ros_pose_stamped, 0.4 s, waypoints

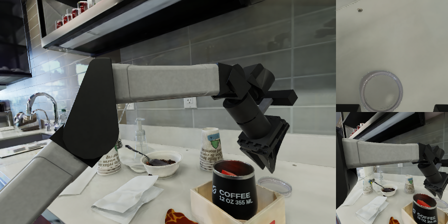R 552 -204 86, 62 -23 -75, -36 -93 -1, 21. Camera 118 -324 272, 69 72 -9, 72 -69 -7
pose: {position: {x: 0.5520, y: -0.2039, z: 0.0863}, orientation: {x: 0.919, y: -0.173, z: 0.348, w: 0.062}}
gripper: {position: 0.0213}

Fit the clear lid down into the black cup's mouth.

pose: {position: {x: 0.5796, y: -0.2278, z: 0.0595}, orientation: {x: 0.906, y: -0.174, z: 0.380, w: 0.072}}
gripper: {position: 0.0223}
